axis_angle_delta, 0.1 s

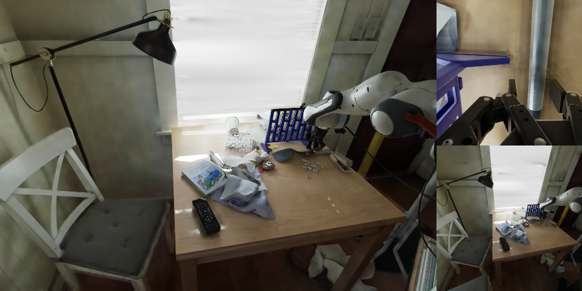R 610 -482 31, 13 -8 -99, -82 56 -15, 44. Camera 283 604 671, 58 -62 -53, -71 -70 3

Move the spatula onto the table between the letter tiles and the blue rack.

position: -1.1 0.5 5.1; rotation: 0.03 1.00 -0.09 1.1; gripper: 4.4
